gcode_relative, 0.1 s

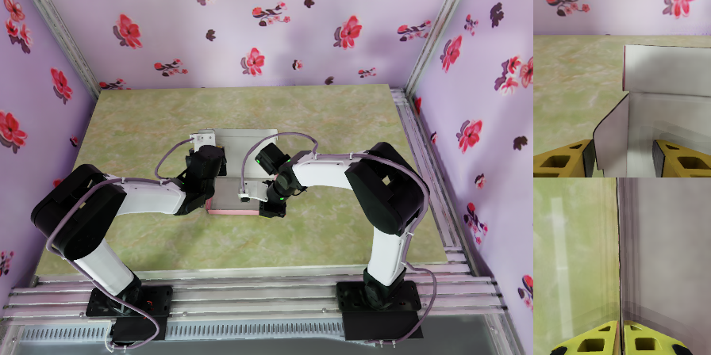R 239 -24 25, -2 41 -91, 100 -4 -4, 1. L 388 124 126, 93 5 -36, 4 -100 -2, 38. Camera -181 -34 848, 54 0 -84, -2 -100 -1

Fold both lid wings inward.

T1 G91 G1 X0.4 Y0.1 Z0.2 A0.0 B0.0 C0.0 S0.0
T2 G91 G1 X-0.3 Y0.6 Z0.0 A0.0 B0.2 C-0.1 S25.1
